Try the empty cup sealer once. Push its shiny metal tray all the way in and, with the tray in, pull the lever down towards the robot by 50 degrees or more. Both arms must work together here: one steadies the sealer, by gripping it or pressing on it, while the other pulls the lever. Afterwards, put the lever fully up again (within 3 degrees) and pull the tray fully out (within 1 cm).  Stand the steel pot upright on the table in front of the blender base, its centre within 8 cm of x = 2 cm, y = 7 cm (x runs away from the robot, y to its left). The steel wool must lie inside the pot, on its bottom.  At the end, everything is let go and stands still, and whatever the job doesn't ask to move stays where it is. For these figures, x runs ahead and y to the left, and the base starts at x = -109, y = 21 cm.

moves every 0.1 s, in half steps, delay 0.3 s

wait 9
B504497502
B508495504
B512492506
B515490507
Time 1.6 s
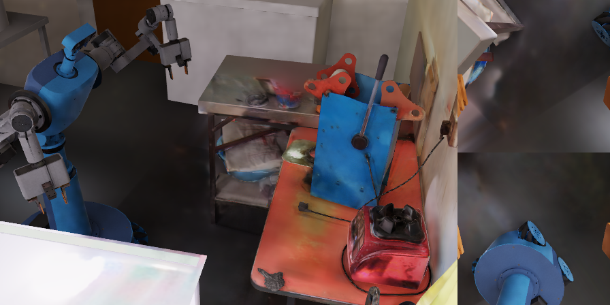C535 R367757545511599497417508444068 L443758775510599497415507448068 E500537

B516489508
B516489508
B516489508
B515490508
B515490508
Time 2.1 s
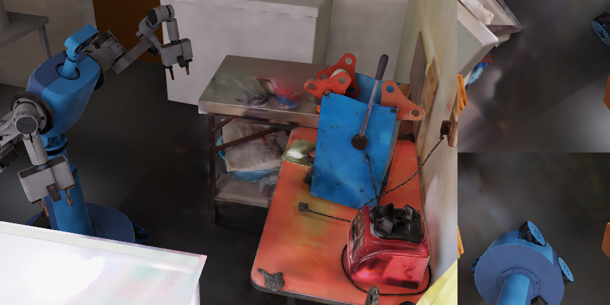C535 R372757542511599497418508443068 L445758773510599497416507446068 E500537

B515490508
B515490507
B516489507
B516489508
B516489508
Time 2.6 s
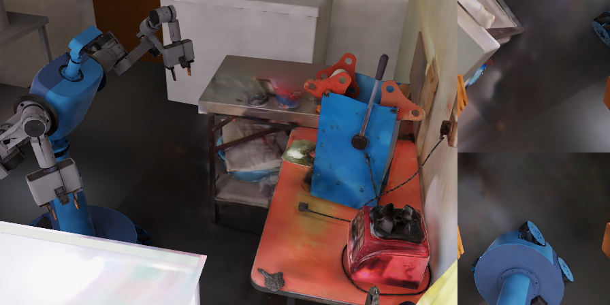C535 R379757538511599498419508441068 L447758771510599497417507445068 E500537

B515489508
B515490508
B515490508
B515490508
B516490507
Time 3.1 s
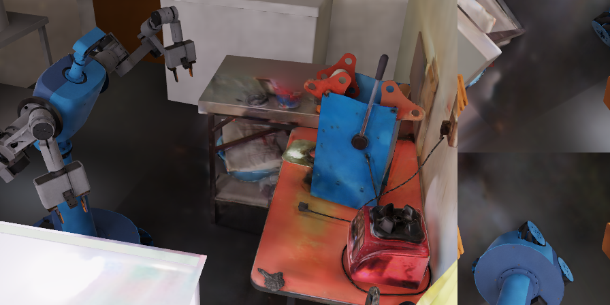C535 R385757534511599498420508440068 L450758768510599498418507443068 E500537

B516489507
B516489508
B515489508
B515489508
B515490508
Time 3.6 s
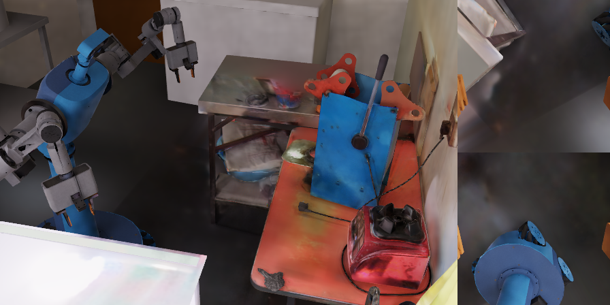C535 R391757532511599498421508439068 L452758766511599498419507442068 E500537

B515490508
B516490508
B516490507
B516489507
B515489508
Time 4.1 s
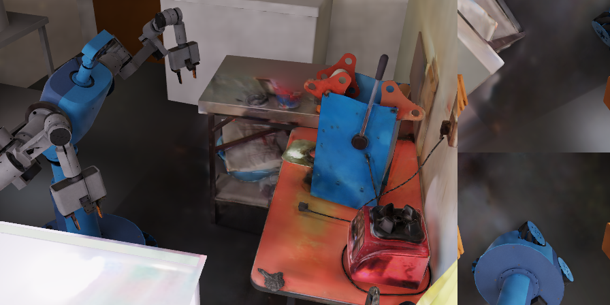C535 R399757528511599498423508437068 L454758764511599498420507440068 E500537

B515489508
B515489508
B515490508
B515490508
B515490508
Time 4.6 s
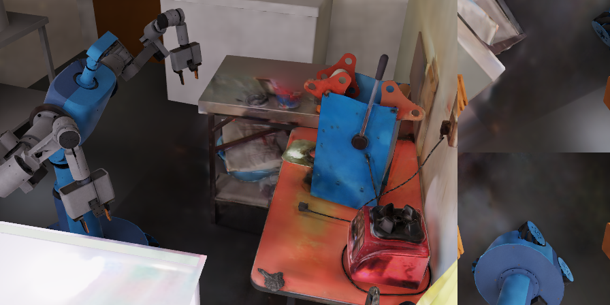C535 R406757525511599498424508436068 L457758762511599498421507439068 E500537

B515489508
B516489508
B516489507
B516489507
B516490508
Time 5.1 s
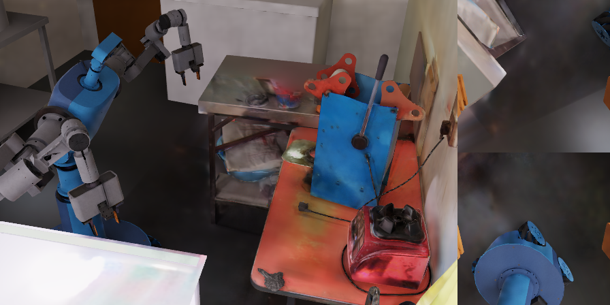C535 R412757522511599499425508434068 L459758760511599498423507437068 E500537

B515490508
B515490508
B515489508
B515489507
B515489508
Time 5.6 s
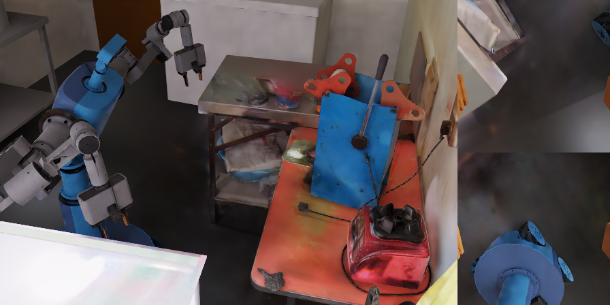C535 R420757519511599499426508433068 L462758758511599499424507436068 E500537

B515489508
B515490508
B516490508
B516490508
B516489507
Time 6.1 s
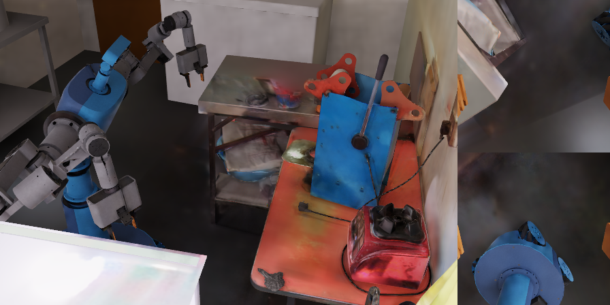C535 R426757516511599499428508431068 L464758756511599499425507434068 E500537

B515489507
B515489508
B515489508
B515490508
B515490508
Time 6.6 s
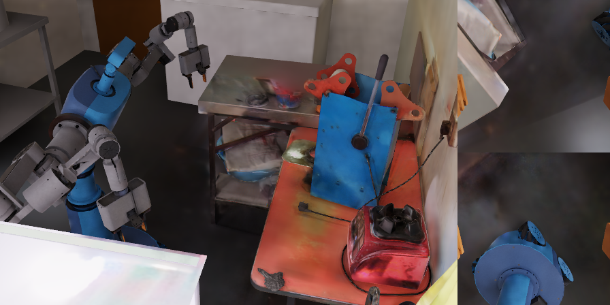C535 R433757514511599499429508430068 L467758754511599499426507433068 E500537

B515490508
B515489508
B516489508
B516489507
B516489507
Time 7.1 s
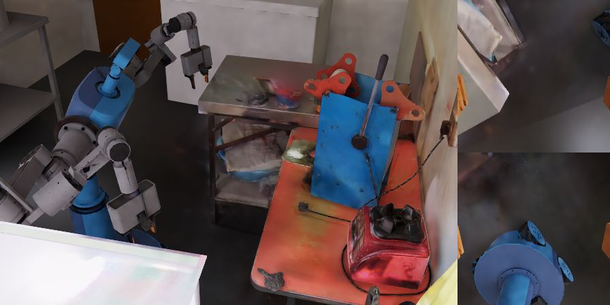C535 R441757511512599500430508429068 L469758752511599499428507431068 E500537

B515490508
B515490508
B515490508
B515489508
B515489508
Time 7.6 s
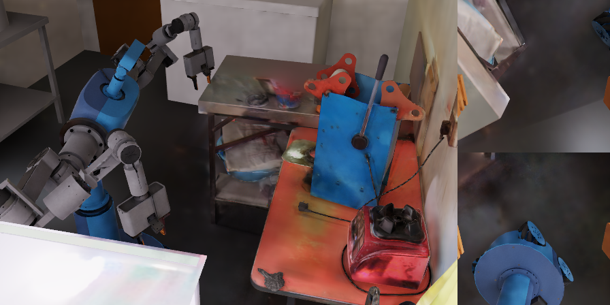C535 R448757509512599500432508427068 L472758750511599499429507430068 E500537

B515489508
B515489508
B516490508
B516490507
B516490507
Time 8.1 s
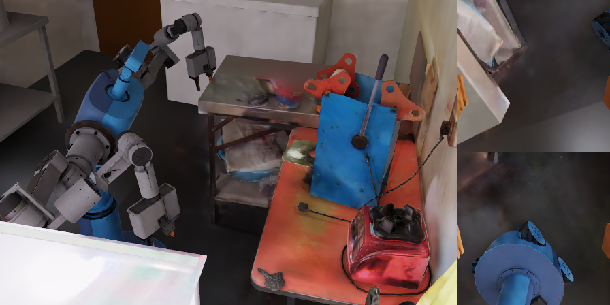C535 R454757507512599500433508426068 L474758749511599500430507429068 E500537

B515489508
B515489508
B515489508
B515489508
B515489508
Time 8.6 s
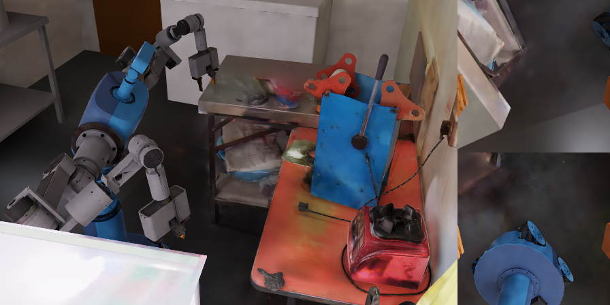C535 R462757505512599500435508425068 L477758747511599500432507427068 E500537

B515489508
B515490507
B515490507
B515490507
B515489508
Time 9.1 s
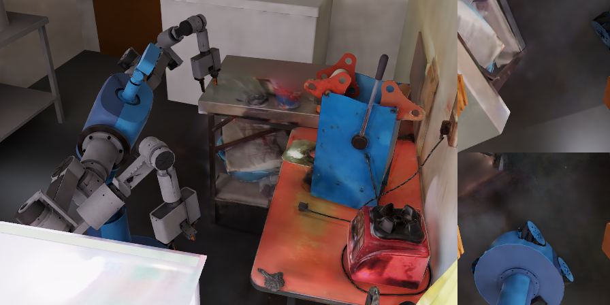C535 R470757503512599500436508423068 L480758745511599500433507426068 E500537

B515489508
B516489508
B516490508
B516490508
B515490508
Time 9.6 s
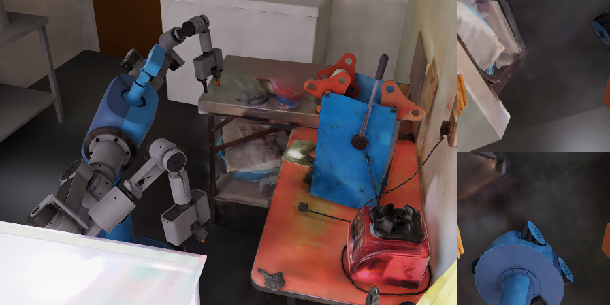C535 R477757501511599501438508422068 L482758744511599500434507425068 E500537

B515489508
B515489508
B515489508
B515489508
B515489507
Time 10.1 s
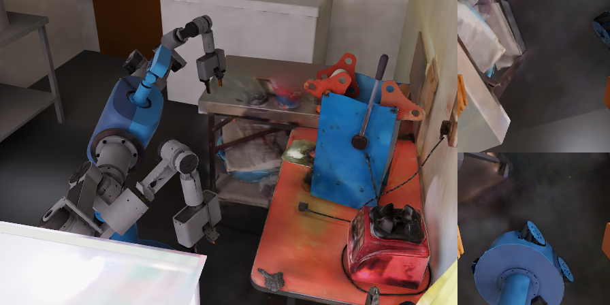C535 R484757500511599501439508421068 L485758743511599500436507424068 E500537

B515489507
B515490508
B515490508
B515490508
B515489508
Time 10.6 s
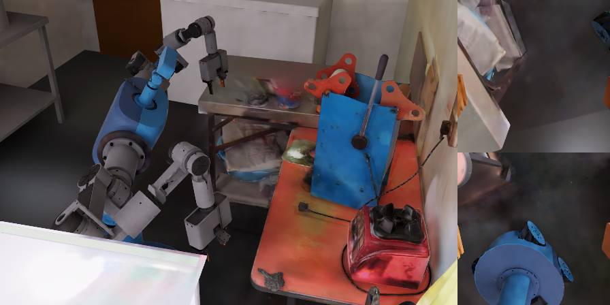C535 R492757498511599501440508420068 L488758741511599501437507422068 E500537

B515489508
B516489508
B516489507
B516489507
B515489508
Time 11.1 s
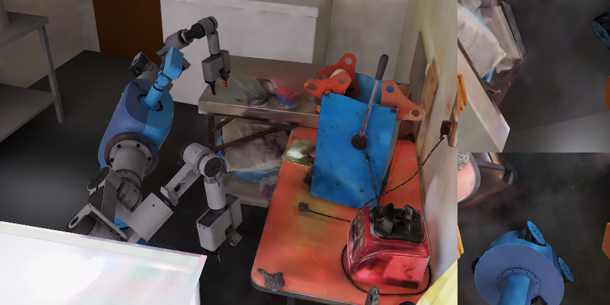C535 R499757497511599501442508419068 L491758739511599501439507421068 E500537

B515490508
B515490508
B515490508
B515489508
B515489508
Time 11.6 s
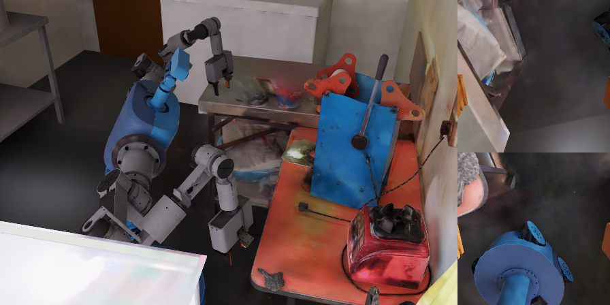C535 R507757496511599502444508418068 L494758738511599501440507420068 E500537

B515489508
B515489508
B515489507
B515490507
B515490508
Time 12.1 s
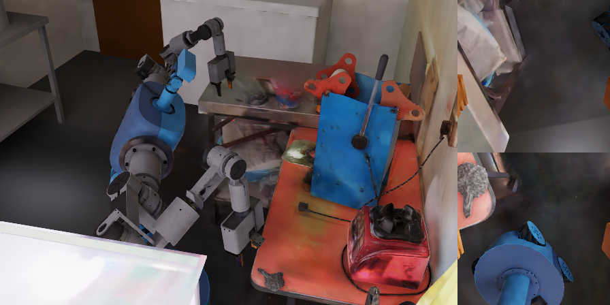C535 R514757495511599502445508417068 L496758737511599501442507419068 E500537

B515490508
B515489508
B515489508
B515489508
B515489507
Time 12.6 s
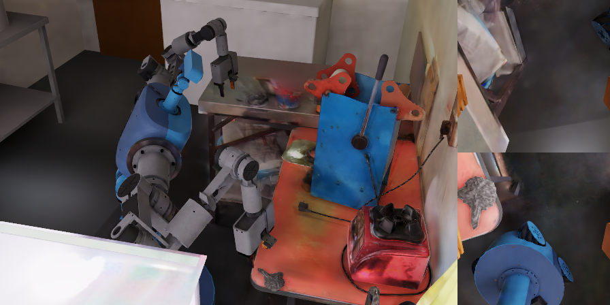C535 R522757494511599502447508416068 L499758736511599501443507418068 E500537

B515489508
B515489508
B515489508
B515490508
B515490507
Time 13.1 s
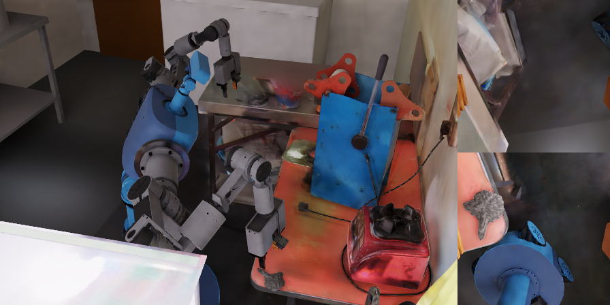C535 R529757493511599502448508415068 L502758734511599502445507417068 E500537

B515490508
B515489508
B511492505
B507495503
hold
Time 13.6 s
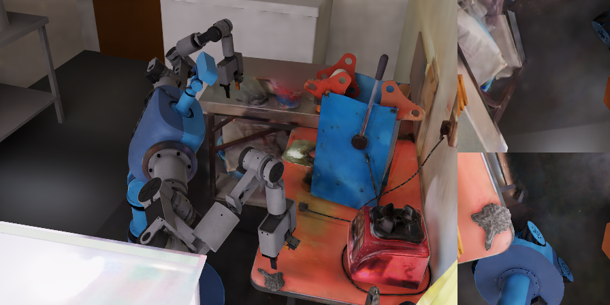C535 R537757493511599502450508414068 L505758733511599502447507416068 E500537

hold
hold
hold
R501504504500500500495 L520506501499494496476
R501510508500502502495 L540510503499488492476
R502520516499506504492 L574516504498476484492
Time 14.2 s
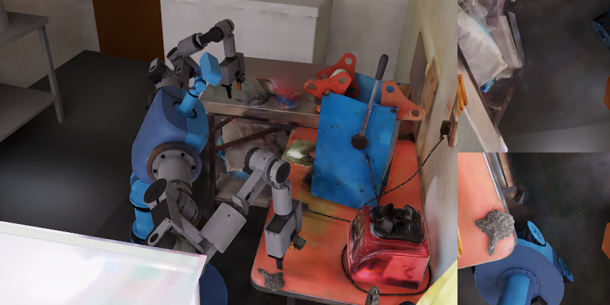C535 R539757492511599502450508413068 L506758733511599502447507416068 E500537

R501528522499506504492 L602522506497468477500
R502538531499508506492 L614526507497464475500
R503546537499510508492 L616528508497462475500
R503550539497510510493 L616528506497464475500
R503550539497510510495 L616528506497464475500
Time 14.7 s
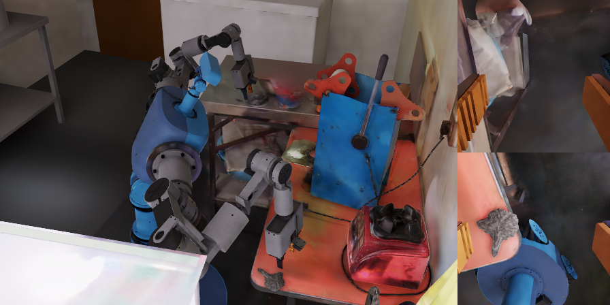C535 R539763497508600502445506417056 L527762734526596504471512405047 E500536

R503550541499510508500 L616526506498462473500
R503550541499512508500 L616526506498462473500
R503550539499510508500 L616528506498462473500
R503548539499510508500 L616528506498462473500
R501544534499510508500 L617528504498464473500
